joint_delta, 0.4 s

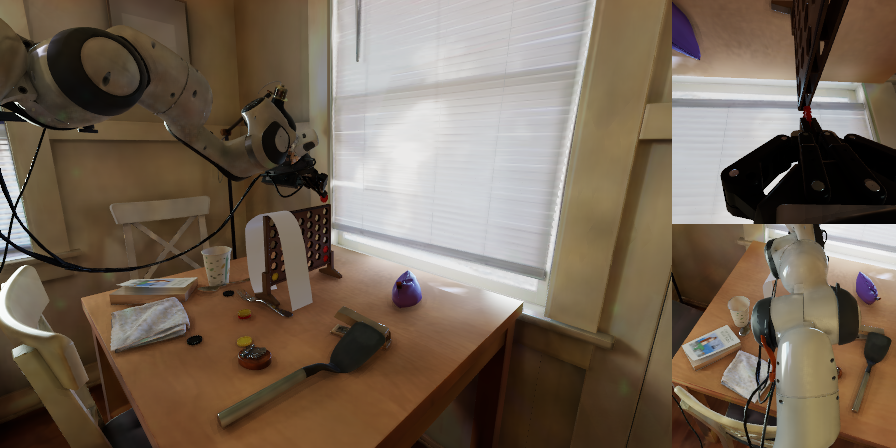R joints 23 49 -10 -66 -12 159 26, 888 249 285, 70 4 -71, -6 100 0, 6. Camera 184 -509 429, 69 69 -23, 70 -71 0

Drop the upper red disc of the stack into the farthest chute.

R501509497500499510504494
